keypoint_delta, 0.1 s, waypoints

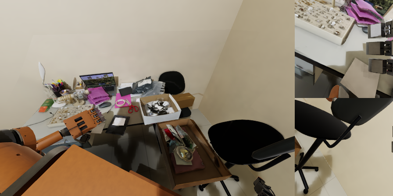R 531 575 87, 30 61 73, -69 -39 61, 114, tips -129 -30 147, -226 -162 111, -204 -195 108, -176 -221 95. L -402 602 419, -53 81 24, -1 -29 96, 66, tips -131 54 134, -159 130 125, -135 158 128, -108 182 116. Base. Head 22 38. Camera 647, 0 62 79, 100 1 0

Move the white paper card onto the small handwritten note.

R500500500500500500500500500t500500500i501501501m501501501r501501501 L507505492493485506492494518t500500500i500499499m501499500r500500500 E499499
